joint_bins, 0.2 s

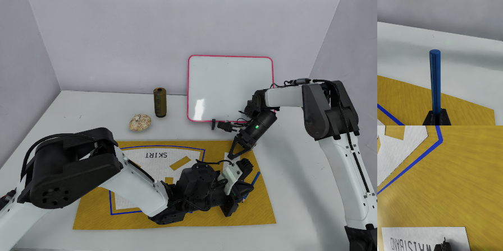R joints 14 145 111 -74 -47 -45, 372 -184 15, -39 66 -65, 60 -36 -72, 0. L joints -71 137 75 50 0 0, 199 -185 74, 31 -93 -21, -95 -32 0, 6. Camera -178 16 620, 76 -6 -65, -5 -100 4

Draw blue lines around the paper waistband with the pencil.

128 128 127 129 128 128 0 123 123 120 129 126 127 0
